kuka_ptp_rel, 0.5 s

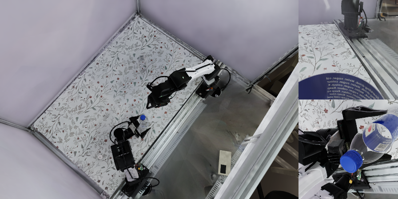R joints 69 109 130 -74 -2 100, 160 32 319, 20 56 -80, -44 -68 -59, 54. L joints -33 110 24 76 74 6, 167 97 110, -30 -95 -5, -95 29 5, 97. Camera -31 298 1497, 18 -23 -95, -79 -62 0

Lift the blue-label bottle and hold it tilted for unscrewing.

R: PTP_REL {A1 -0.04, A2 -0.02, A3 0.02, A4 -0.05, A5 -0.01, A6 -0.18}
R: GRIP(53.2)
L: PTP_REL {A1 -0.60, A2 0.00, A3 0.30, A4 -1.66, A5 0.10, A6 1.13}
L: GRIP(98.2)
